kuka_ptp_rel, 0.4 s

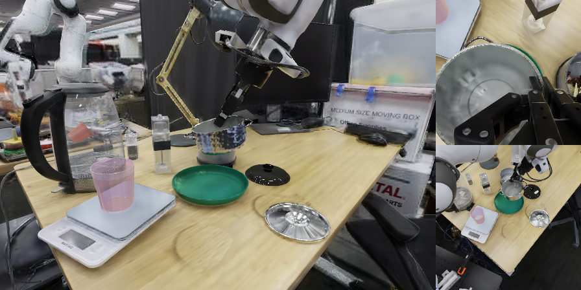R joints -15 51 -14 -64 32 89 34, 645 -182 161, -17 49 -86, 93 36 2, 9. Camera 142 -441 290, 84 44 -32, 47 -88 3

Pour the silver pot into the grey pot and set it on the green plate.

PTP_REL {A1 -4.72, A2 3.83, A3 2.32, A4 -2.77, A5 8.51, A6 2.52, A7 3.39}
GRIP(0.0)
